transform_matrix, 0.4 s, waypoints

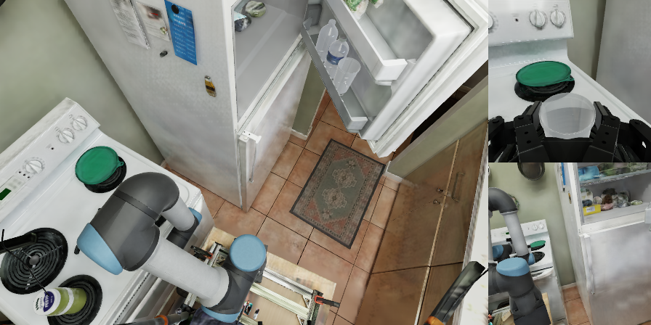R 109 486 118, 65 69 -32, 73 -69 0, 61. Camera -115 -13 1074, 44 10 -89, 22 -98 0
matrix: 0.218 0.728 0.649 0.109 0.229 -0.685 0.691 0.486 0.949 -0.002 -0.317 0.118; gripper: 0.061

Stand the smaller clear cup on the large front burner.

matrix: 0.216 0.730 0.648 0.109 0.230 -0.683 0.693 0.486 0.949 -0.001 -0.316 0.112; gripper: 0.021
